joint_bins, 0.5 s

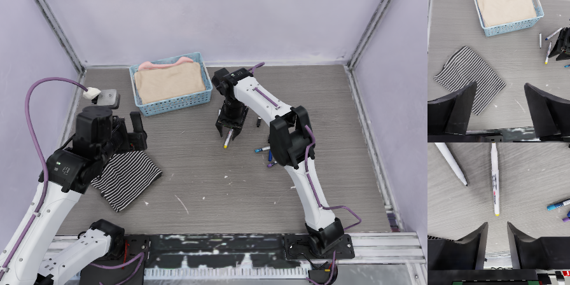R joints 31 139 125 -75 0 50, 376 -46 56, 1 2 -100, -32 -95 -3, 36. L joints -23 50 60 -45 -14 -16, 253 237 268, 83 -7 -56, -2 -99 10, 87. Camera -159 -9 949, 49 1 -87, 0 -100 -2

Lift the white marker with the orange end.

128 128 129 128 129 128 105 128 128 128 128 128 128 255
